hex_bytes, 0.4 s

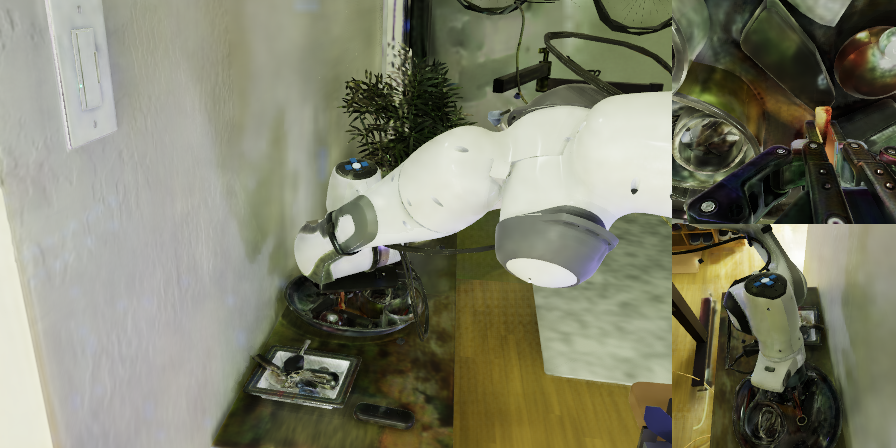R 8 582 1107, -7 91 41, -99 0 -16, 10. Camera 622, 0 36 93, 100 0 0

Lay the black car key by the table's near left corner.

8007FC7FE7F5802801B3E
